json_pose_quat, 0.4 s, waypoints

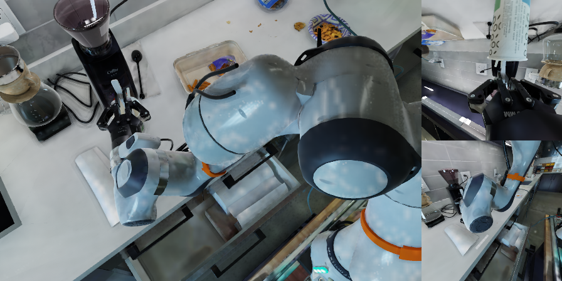R 656 215 167, 91 -42 -5, 42 91 -2, 13. Camera 149 327 836, 34 -29 -89, -63 -77 0
{"arm": {"position": [0.656, 0.215, 0.167], "rotation": [0.670, 0.148, 0.711, -0.153], "gripper": 0.013}}

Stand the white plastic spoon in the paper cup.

{"arm": {"position": [0.658, 0.216, 0.164], "rotation": [0.671, 0.155, 0.710, -0.147], "gripper": 0.000}}
